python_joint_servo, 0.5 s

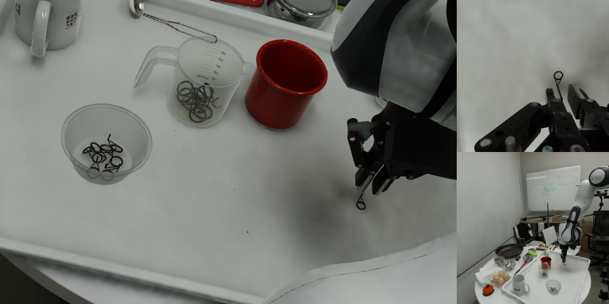R joints -12 33 0 -135 -1 168 -14, 481 -97 43, 0 1 -100, -8 100 1, 16. Camera -93 177 705, 64 -11 -76, 14 -95 26
arm.servo_j([-0.207, 0.576, 0.003, -2.350, -0.016, 2.932, -0.252])
arm.gripper.move(0.016)

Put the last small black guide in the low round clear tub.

arm.servo_j([-0.203, 0.642, -0.001, -2.310, -0.017, 2.962, -0.249])
